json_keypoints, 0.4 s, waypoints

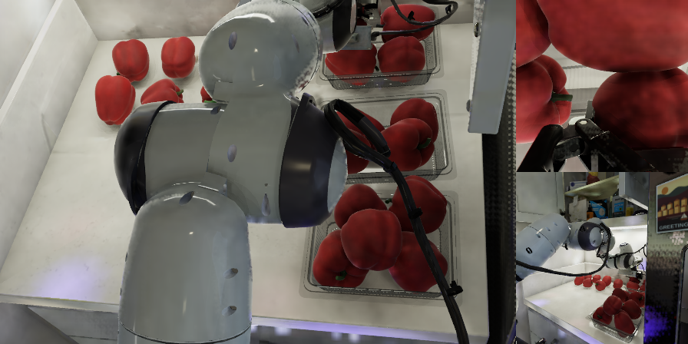R 846 -199 76, 49 -14 -86, 23 97 -3, 73. Camera -34 -200 848, 57 18 -80, 1 -98 -21
{"arm": {"points": [786.7, -182.5, 179.4, 835.1, -244.7, 77.6, 856.5, -154.1, 75.0]}}

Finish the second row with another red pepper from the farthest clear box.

{"arm": {"points": [773.3, -174.2, 236.3, 825.0, -216.3, 133.1, 837.1, -164.9, 131.7]}}
